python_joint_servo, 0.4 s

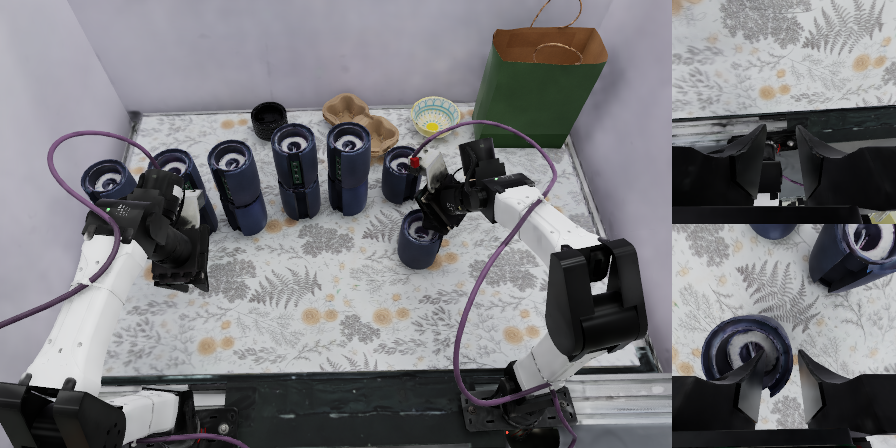R joints 9 91 62 -26 -26 -34, 366 -193 107, 45 50 -74, 77 -64 3, 34. L joints -10 72 72 -75 3 -8, 208 253 187, 26 -10 -96, -6 -99 9, 34. Camera -178 11 952, 54 -1 -84, -6 -100 -3
right.servo_j([0.153, 1.590, 1.079, -0.453, -0.450, -0.590])
right.gripper.move(0.034)
left.servo_j([-0.180, 1.257, 1.263, -1.306, 0.052, -0.133])
left.gripper.move(0.034)

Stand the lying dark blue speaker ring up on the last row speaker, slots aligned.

right.servo_j([0.156, 1.632, 1.127, -0.480, -0.456, -0.594])
right.gripper.move(0.035)
